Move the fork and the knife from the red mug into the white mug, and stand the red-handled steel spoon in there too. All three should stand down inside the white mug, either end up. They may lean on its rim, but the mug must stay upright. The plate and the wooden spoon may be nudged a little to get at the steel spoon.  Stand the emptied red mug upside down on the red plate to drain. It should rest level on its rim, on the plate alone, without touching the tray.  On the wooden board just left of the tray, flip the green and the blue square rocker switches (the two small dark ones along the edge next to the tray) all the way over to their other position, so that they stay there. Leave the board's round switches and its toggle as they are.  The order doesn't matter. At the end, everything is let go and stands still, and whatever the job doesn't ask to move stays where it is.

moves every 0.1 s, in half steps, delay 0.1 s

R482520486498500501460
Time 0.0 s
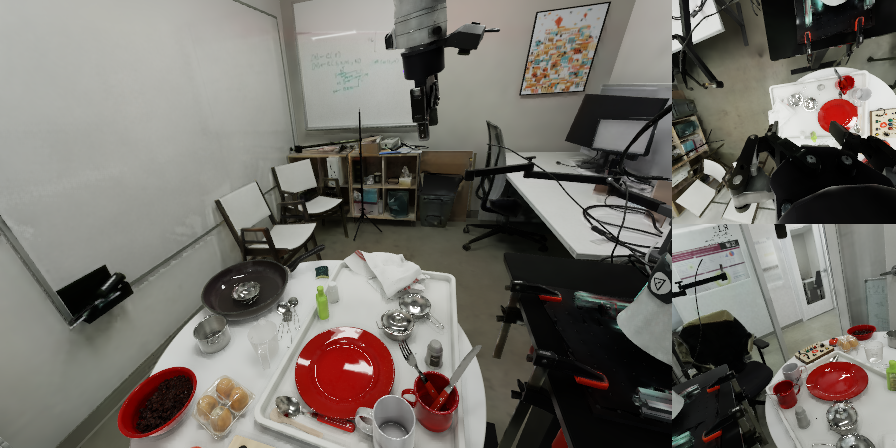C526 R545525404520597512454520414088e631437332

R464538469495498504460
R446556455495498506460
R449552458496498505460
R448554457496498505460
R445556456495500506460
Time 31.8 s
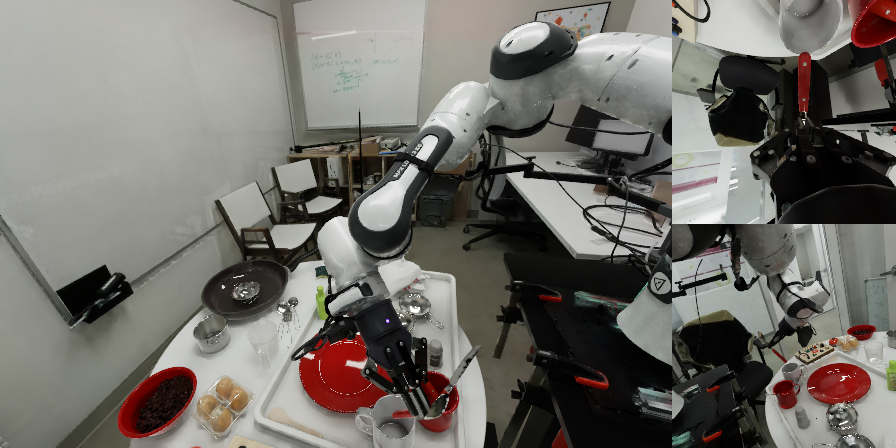C526 R521611310536556425590500543009e586503397

R497498502
R497498502
R493524510
R489550518
R486576525
R486594525
R484596522
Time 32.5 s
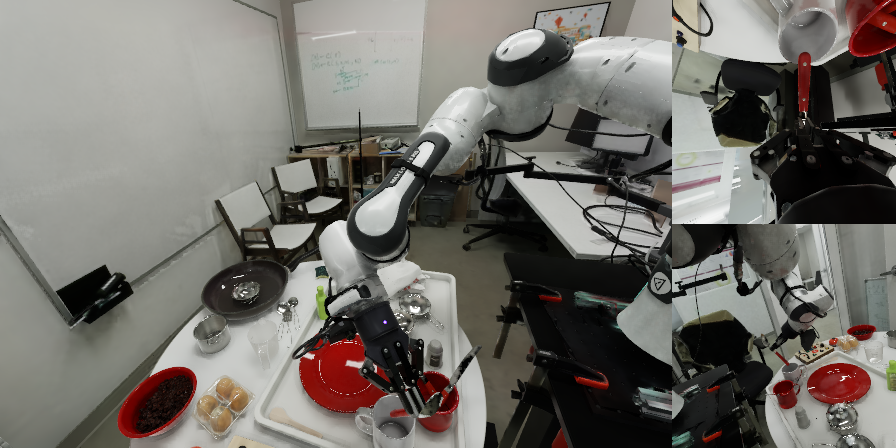C526 R520616313534555424591500541009e586506397

R485590516502494499491
R487568512503492500491
R488556511503492500491
R492548513504492499491
R496542515504492499491
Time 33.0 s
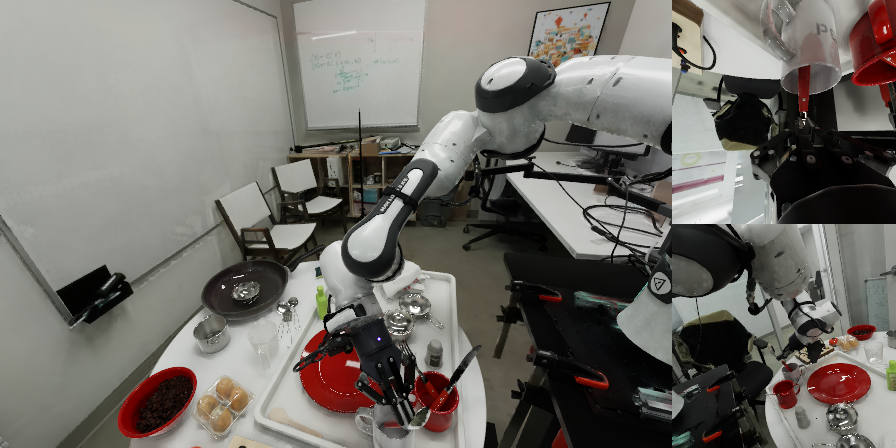C526 R517628315533554423592501540009e582515396

R501534514504490499491
R504530512504490499491
R506528511504490499491
R506528511504490499491
R506528511503490498491
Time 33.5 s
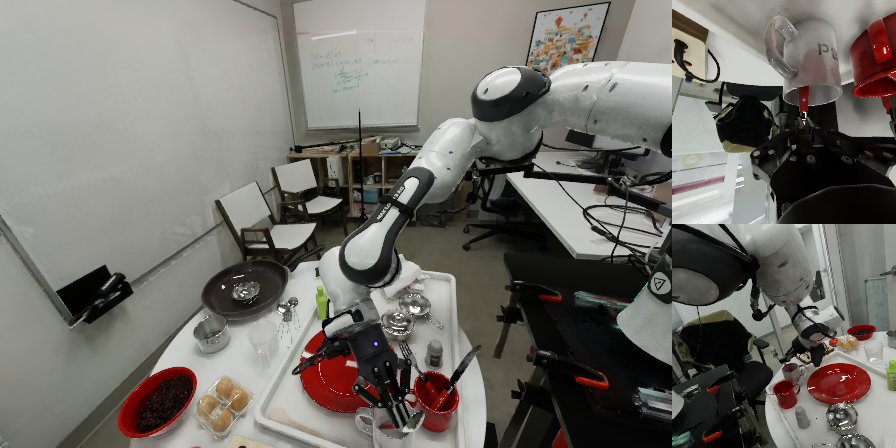C526 R516633317532555423592501539009e581519395

R506530511503490498491
R506528511503490498491e474506479
R507522510503490498536e476502481
R508516507503490498536
R505506504503490498535
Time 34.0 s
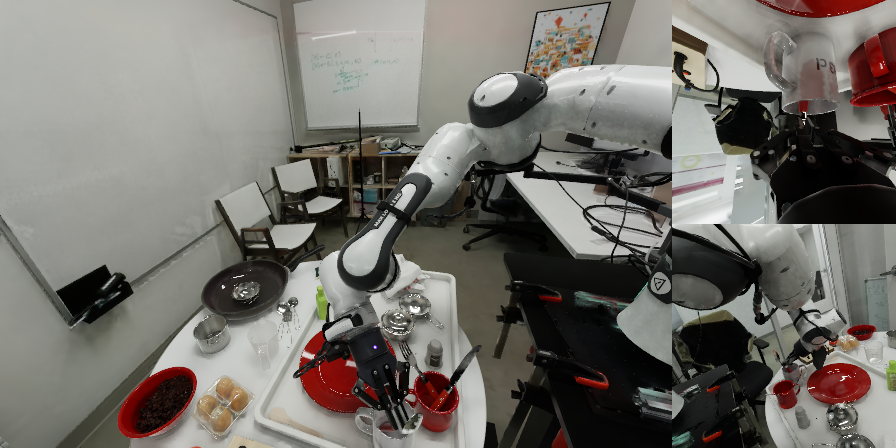C526 R516637318533555424592501540019e580520394

R505502504502492499526
R508502504502492499516
R508502504500492497506
R508502504502494496500
R504502502503494498500
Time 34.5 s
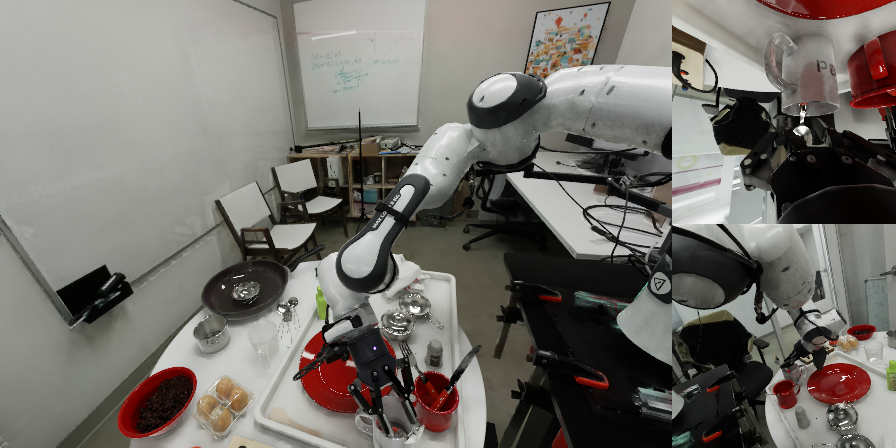C526 R516637318535555424591500542044e579520393

hold
hold
R504498505
R505496506
R504496505
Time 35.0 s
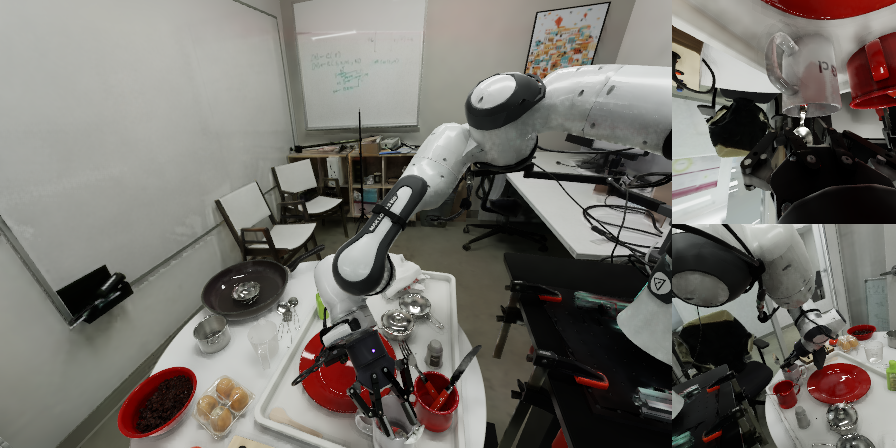C526 R516638318537556426590500544044e577520392

R502496503
R503498500
R503498498
R505498496
R505498496
R503498498
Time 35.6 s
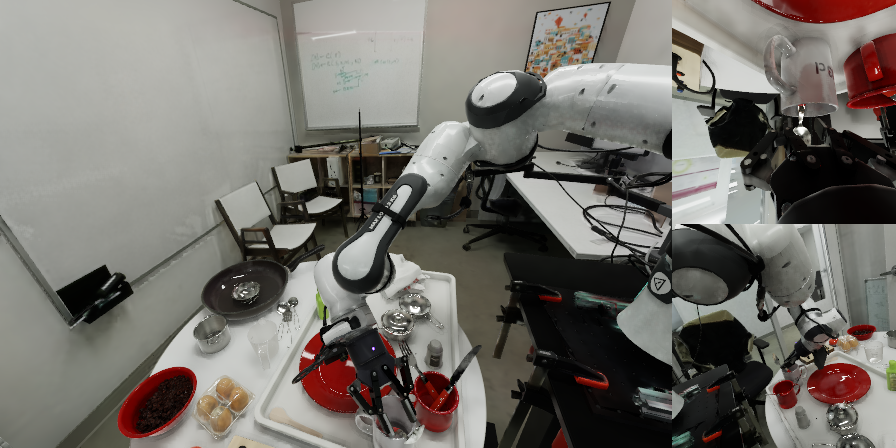C526 R516637318537556426590499544044e577520392

hold
hold
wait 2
R491478514
R483454528
R483436540501500502500
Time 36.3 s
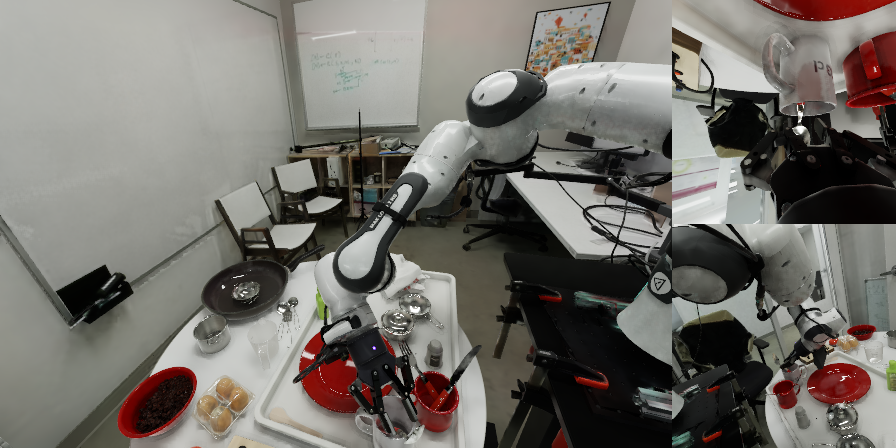C526 R516636320536556426590499544044e578517392

R488422547504498505500
R507426550512492509505
R525432546520488513505
R548442547529482518505
R560452547538478524500
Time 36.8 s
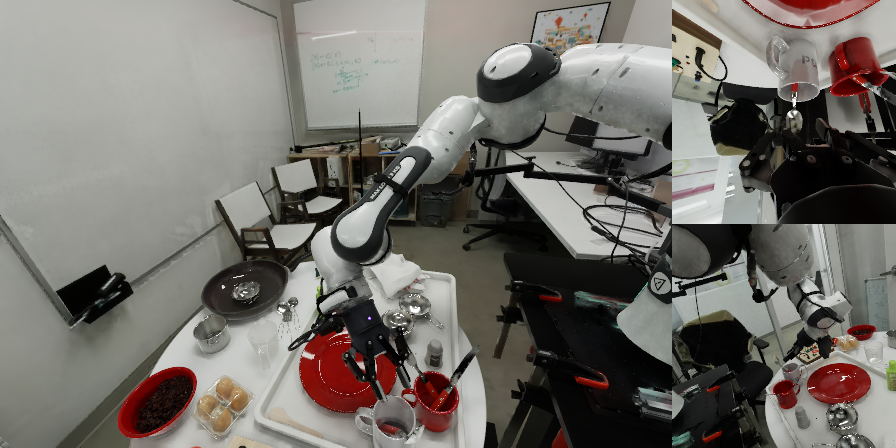C526 R516624329536562430588501547050e583505394

R566458548543476528500
R570458547546476531500
R570456550547476530500
R570454550548478531500
R563456550547480530500
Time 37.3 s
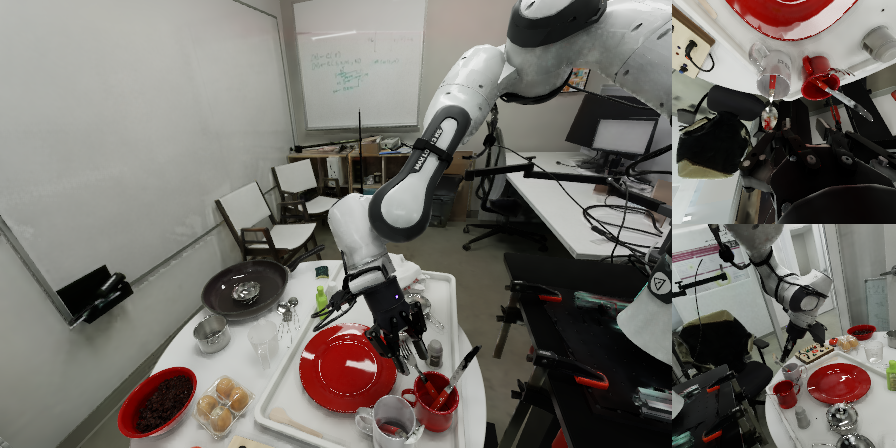C526 R526618336533580450581503559050e590487393

R555460546543482528500
R540468537534486522500
R516488528525492516500
R497504520517496512500
R481514514510500510500
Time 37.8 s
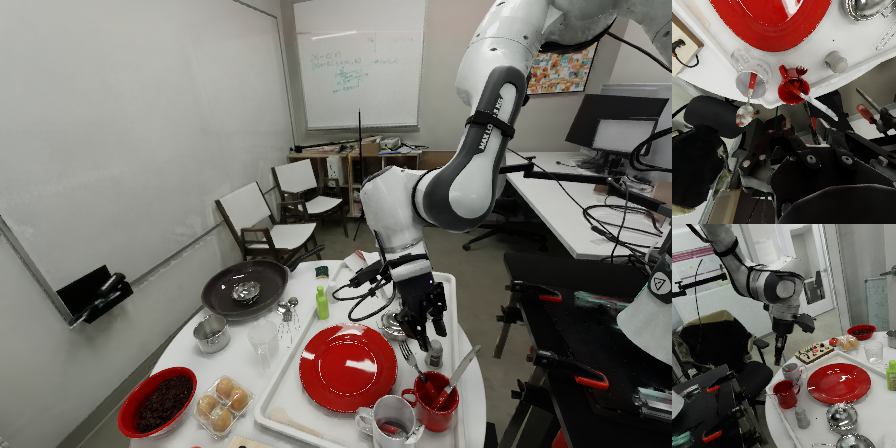C526 R537614344527592472574499568050e597469386

R474522509506500508500
R470524507506502508500
R467524502504500509500
R464524499503500508500
R463526498503500508500
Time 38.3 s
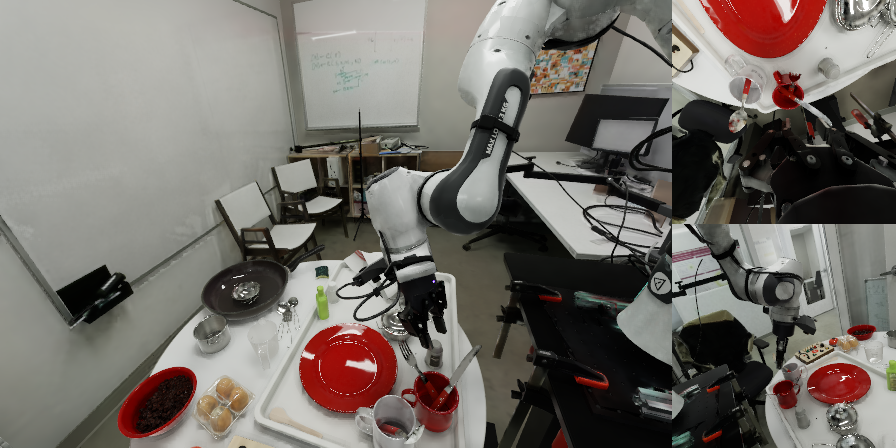C526 R538616347526593474573498568050e597468385

R462522496502502506500
R461520492500502507500
R461516492500502507500
R463514490500502507500
R463512490500502507500
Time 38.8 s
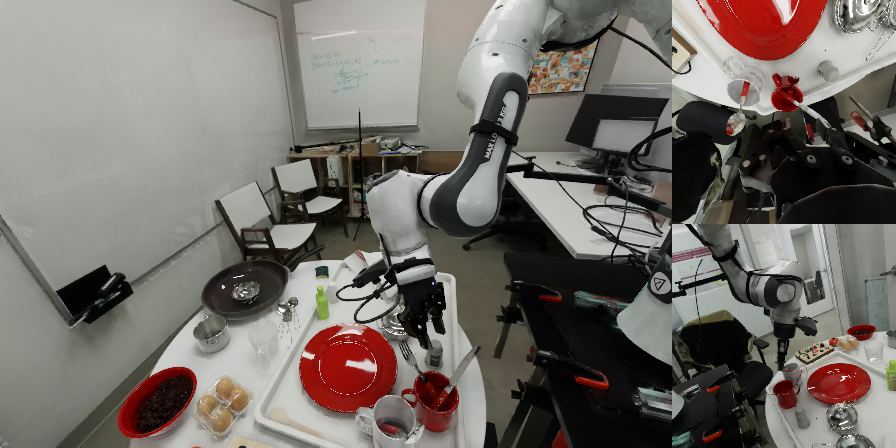C526 R538617348526593475573498568050e596469385

R464512489500502507500
R469512488
R478508491
R488506494
R496502501
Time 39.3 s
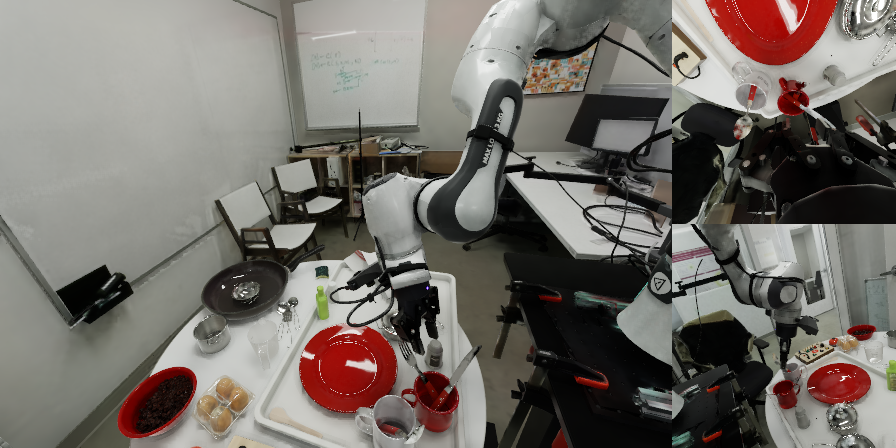C526 R533619346523594474573500568050e595471386

hold
R502498503
R502496503
R504496502
R504496502
R504496502
R504496502
R504496502
R504496502
R504496502
R504496502
R504496502
R503496500
R503498500
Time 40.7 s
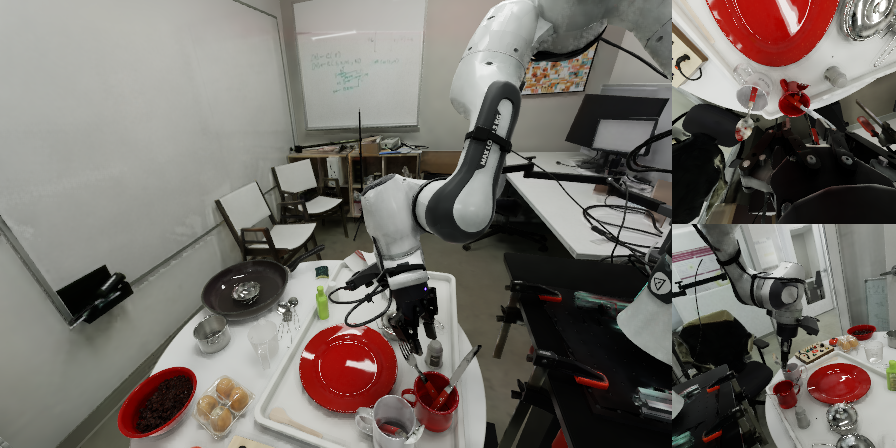C526 R533619347523594475574500568050e595472387

hold
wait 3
R493526510
R484552522
R480564527
R474576525
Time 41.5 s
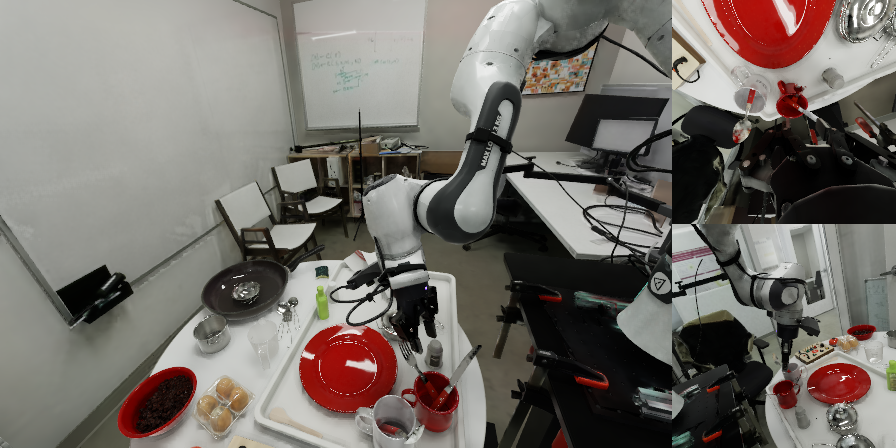C526 R534622350523594476574499567050e594473387

R469578516
R468576511496496498500
R470568507496496498500
R473560508496496498500
R480548503
